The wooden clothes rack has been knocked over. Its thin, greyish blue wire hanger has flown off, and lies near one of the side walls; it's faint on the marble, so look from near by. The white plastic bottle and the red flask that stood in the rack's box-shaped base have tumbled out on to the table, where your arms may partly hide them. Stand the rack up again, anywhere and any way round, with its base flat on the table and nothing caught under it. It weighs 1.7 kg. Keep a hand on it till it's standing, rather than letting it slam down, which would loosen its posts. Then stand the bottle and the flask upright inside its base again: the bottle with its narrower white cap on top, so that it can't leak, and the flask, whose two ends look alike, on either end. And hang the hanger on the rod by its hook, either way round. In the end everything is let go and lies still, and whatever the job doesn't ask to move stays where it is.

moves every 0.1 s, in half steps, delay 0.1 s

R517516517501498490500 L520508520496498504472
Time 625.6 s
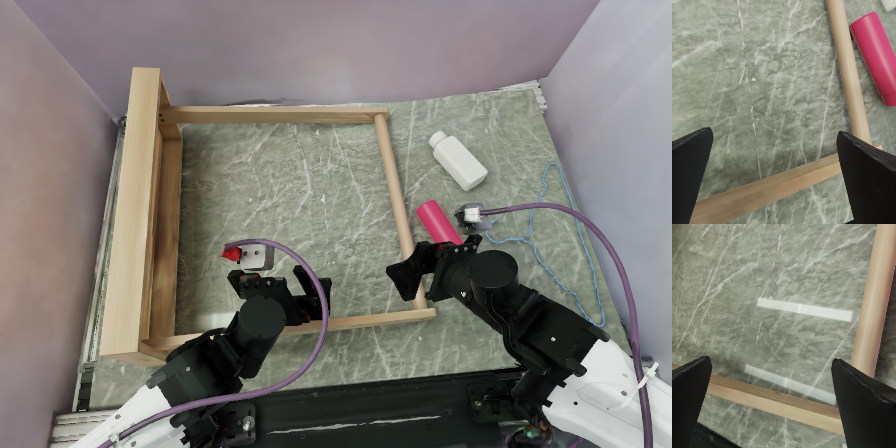C567 R534659303447550569583548529086 L489660296528548583590456495087

R535534533502496478500 L541514539491494507472
R548546546502494470500 L558516557491492509479
R556554551503490464500 L569510570493490507500
R556552547505484462500 L568500572500488504500
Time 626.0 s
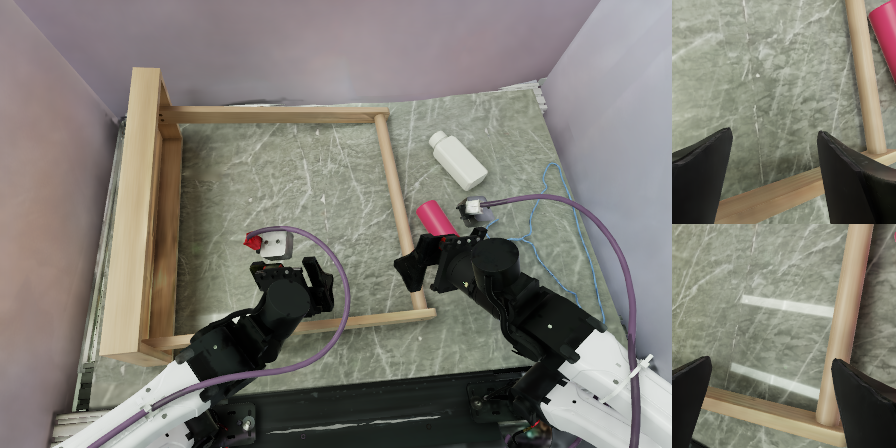C567 R539664309452555569587541528086 L493667300523557579593464499059

R556550547505482462500 L568482572506488498500
R558546547505480462500 L570484576508488497500
R558544547505480464500 L568494576508488499500
R560540551507480464500 L566500576508488499500
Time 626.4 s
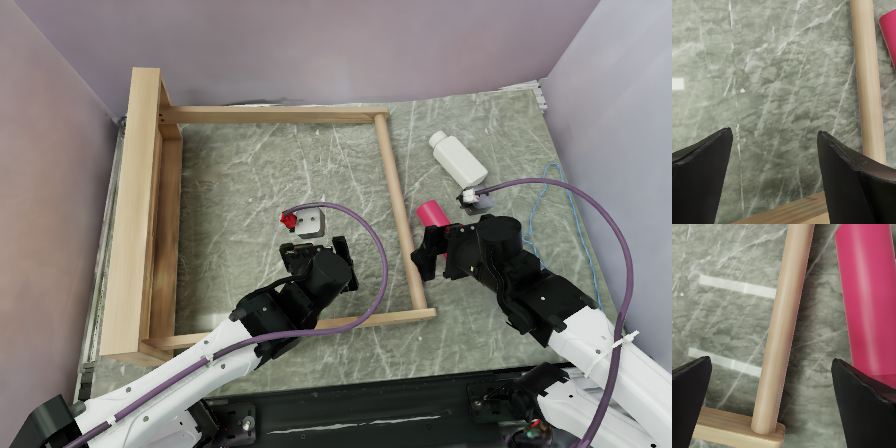C567 R549673315461564566592525530086 L502671309518562577595469503059

R539520537510482477500 L550490558508490497500
R541514541510482477500 L548490558510490497500
R544510548512480477500 L547490560510488497500
R557520559510482471500 L558498573510488497500
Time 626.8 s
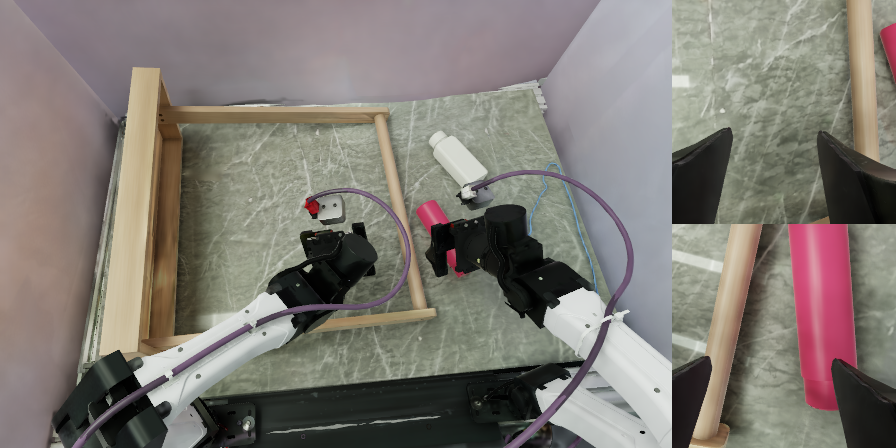C567 R558680319466571562593513536086 L509675316514563576596472506059

R544510552512484477500 L545500560508490497500
R517488541515486487500 L543504560508490497500
R497468536518488497500 L545502564510490497500
R491462533518492501500 L556502577510490495500
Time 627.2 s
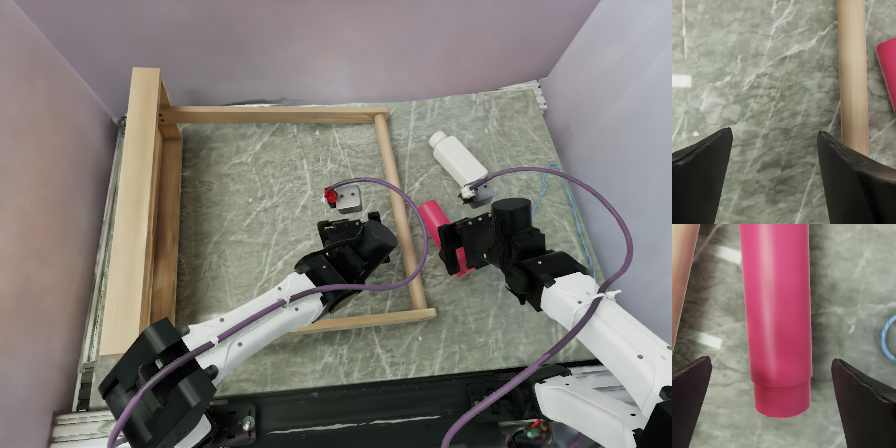C567 R565687322472576558592503540086 L516680323511564576596473509059

R492464529516494503500 L558514581510490497500
R494466530514496503500 L554520579510490497500
R494468526512498503500 L552518580510490495500
R496476520510500503500 L548518582511490493500
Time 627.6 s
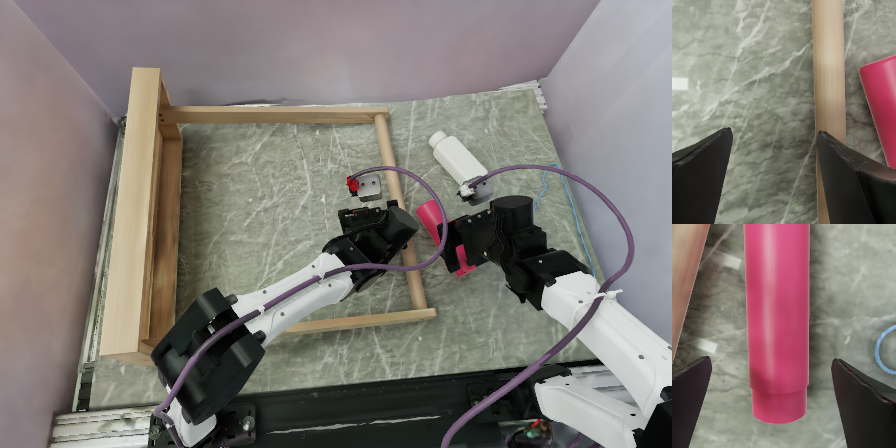C567 R564684324470574561590502543086 L525687332510565576596474509059

R497490508 L545520584511490493500
R500500500 L542518582511492493500
R502502496 L531506563511492493500
R502504496 L526504552509494493500
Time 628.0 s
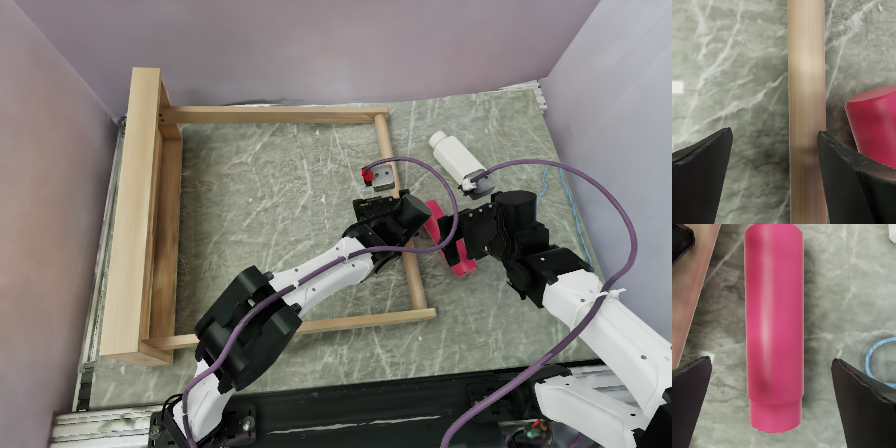C567 R564682327469571563590501543086 L532693341509564576596473511059

R502504496 L518506546508496495500
R502504496 L520508548508496497500
R500504496 L518508546506496496500
R500504496 L517502539506496496500
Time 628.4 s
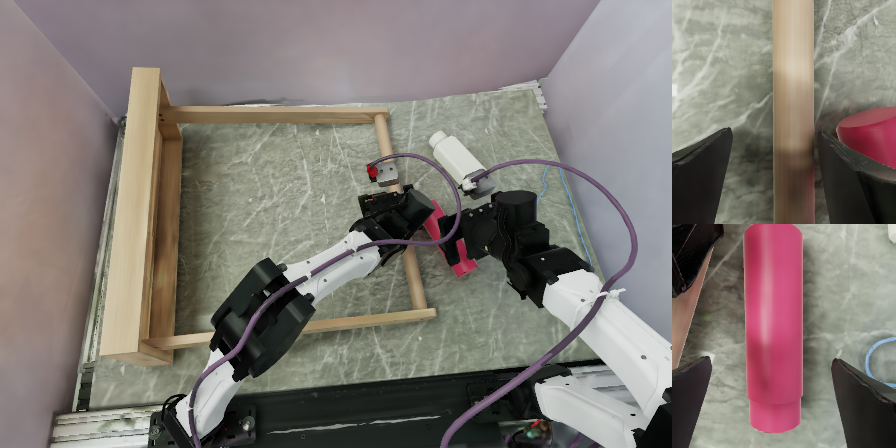C567 R564682327469571563590501543086 L534697346509564577595472512059

R500504496 L515496535506498494500
R500504496 L512496531506498496500
R500504496 L510498529506498496500
R500504496 L512498531506498496500
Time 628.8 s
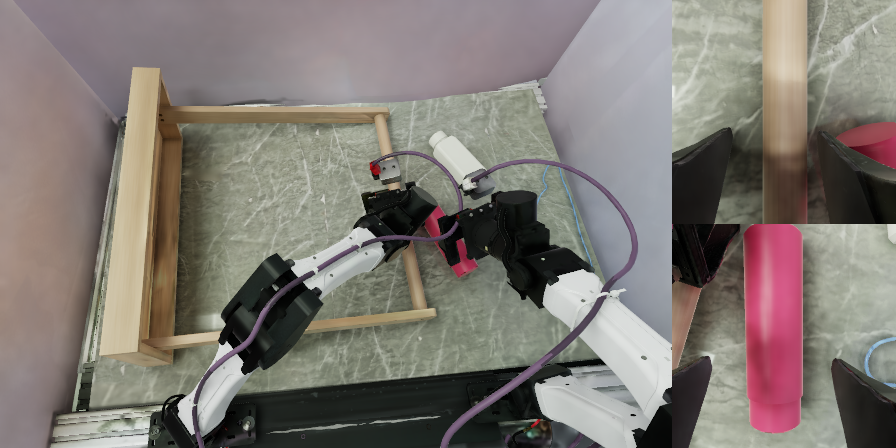C567 R564682327469571564590501543086 L536699349509563577595472512059

R500504496 L512500529506498496500
R500504496 L508502527504498496500
R500504496 L504502520
R500504496 L501502516
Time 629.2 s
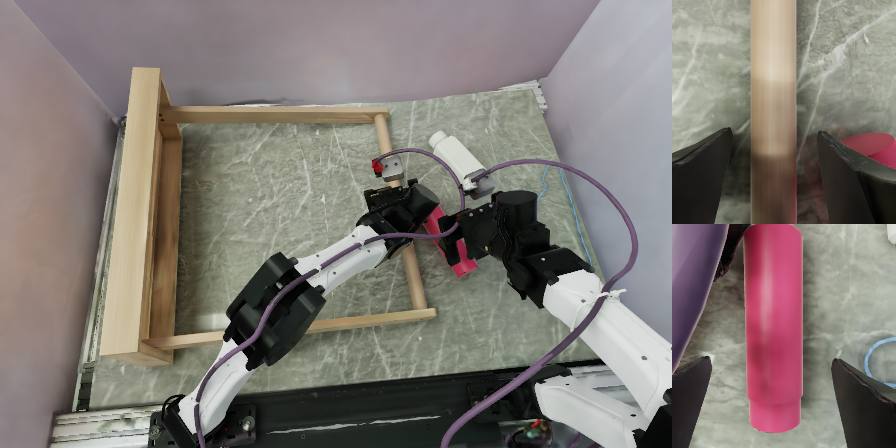C567 R564682327469571564590501543086 L538699351509562578595471512059

R500504496 L501502514
R500504496 L501502516
R500504496 L501502514
R500504498 L501502514
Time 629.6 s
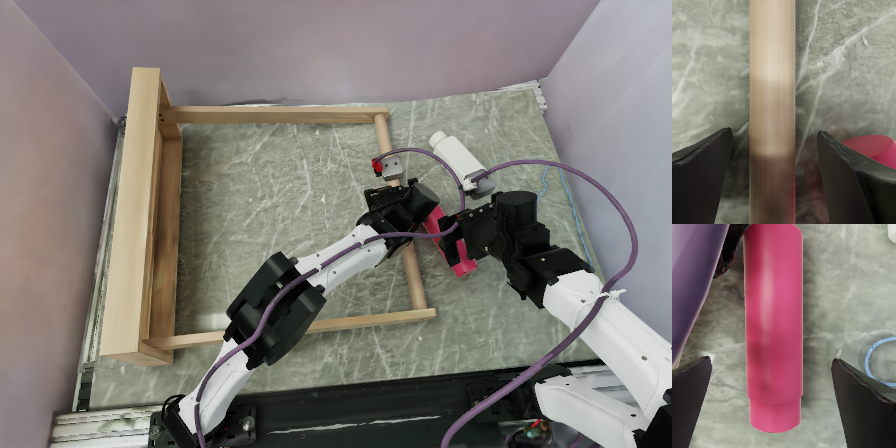C567 R564682327469571563590501543086 L538699351509562578595470512059

R500502498 L499502508
L500502504
hold
hold
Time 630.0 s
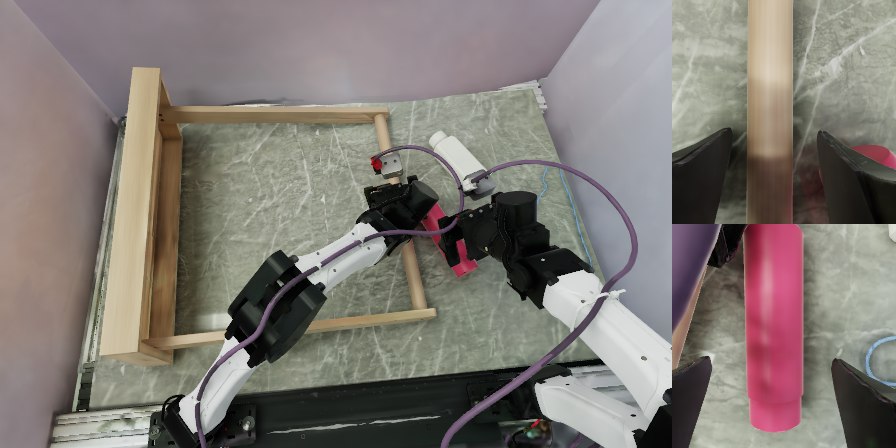C567 R564682326469571563590501543086 L538699353509561579594469513059

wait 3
L498504498
L498504498
hold
hold
L498504498500500502460
L498504498500500502460
L500500498500500502460
L500494498502500500473
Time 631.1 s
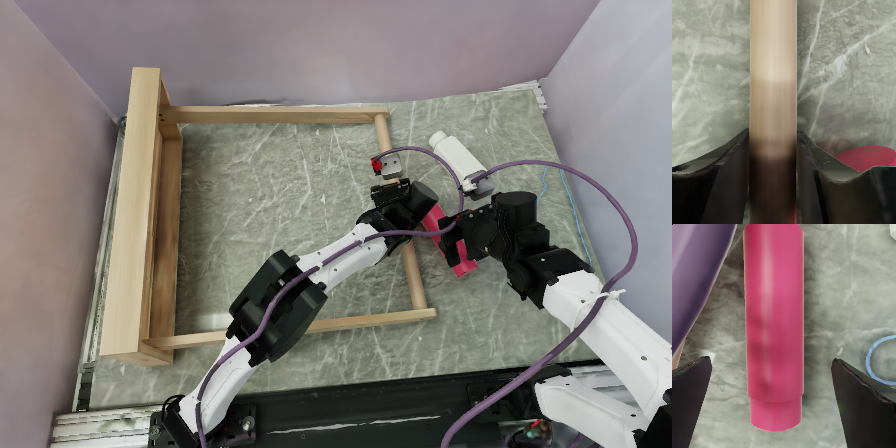C567 R564682326469571563590501543086 L538700353509561578595470513028

L500494498502500500473
L500494500502500500473
L498468498500502494490
L496440496501502488490
L496396496502502478490
